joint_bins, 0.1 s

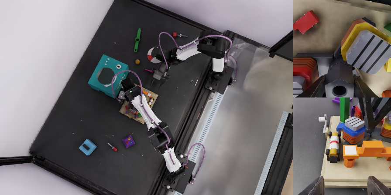R joints 14 107 44 6 -64 -55, 299 -76 62, 2 93 -36, 100 -1 3, 41. L joints -34 126 104 -68 0 -43, 349 62 56, 0 -1 -100, 15 -99 1, 24. Camera 192 275 1369, 9 -20 -98, -90 -43 0

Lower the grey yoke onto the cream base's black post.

128 128 128 128 128 128 117 128 128 129 127 128 129 106
